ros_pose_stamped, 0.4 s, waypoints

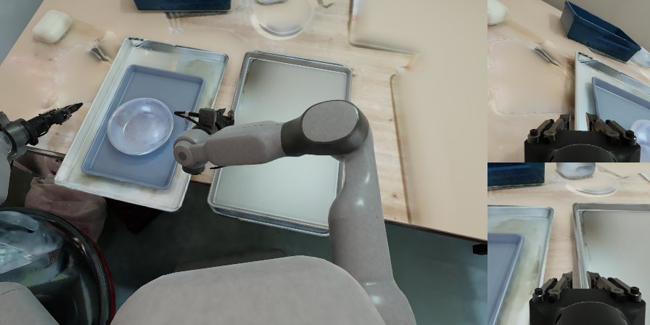R 660 -62 61, 72 -31 -61, -35 -93 6, 25. L 742 426 69, 73 -53 -44, -31 -82 47, 26. Camera 101 -40 926, 39 -5 -92, -13 -99 0
right_pose: {position: {x: 0.6599, y: -0.0621, z: 0.0613}, orientation: {x: 0.886, y: -0.148, z: 0.427, w: 0.106}}
right_gripper: {position: 0.0245}
left_pose: {position: {x: 0.7418, y: 0.4264, z: 0.0690}, orientation: {x: 0.848, y: -0.032, z: 0.439, w: 0.294}}
left_gripper: {position: 0.0257}

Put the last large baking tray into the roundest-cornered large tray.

right_pose: {position: {x: 0.6322, y: -0.0089, z: 0.0701}, orientation: {x: 0.861, y: -0.242, z: 0.433, w: -0.116}}
right_gripper: {position: 0.0254}
left_pose: {position: {x: 0.7420, y: 0.4266, z: 0.0691}, orientation: {x: 0.849, y: -0.032, z: 0.438, w: 0.294}}
left_gripper: {position: 0.0252}
